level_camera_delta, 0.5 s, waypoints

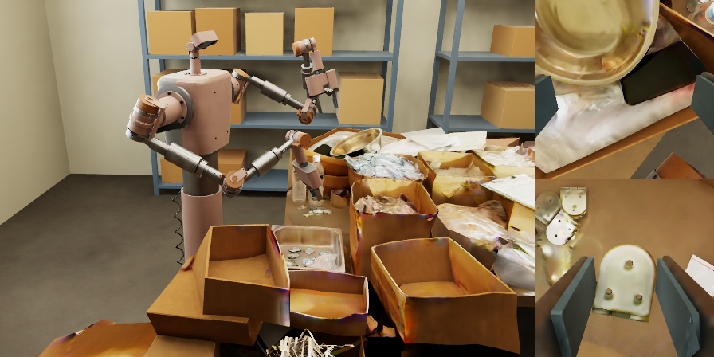R 202 746 1834, 38 91 18, 42 0 -91, 34. L 275 448 2166, 27 96 -8, -87 21 -44, 78. Camera 868, 0 34 94, 100 0 0

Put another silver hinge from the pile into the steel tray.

R477504341498503508466 L500500500
